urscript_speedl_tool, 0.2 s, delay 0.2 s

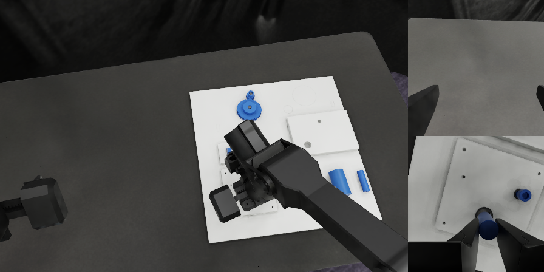R 94 694 190, -7 99 15, 91 0 41, 12. L -297 484 140, -18 67 72, 97 2 23, 86. Camera 757, -1 91 42, 100 1 0

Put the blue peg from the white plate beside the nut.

speedl(in_tool([-0.004, 0.001, 0.019, -0.03, 0.00, -0.01]), a=5) # right
rq_move(248) # right
speedl(in_tool([0.000, 0.000, 0.000, 0.00, 0.00, 0.00]), a=5) # left
rq_move(0) # left
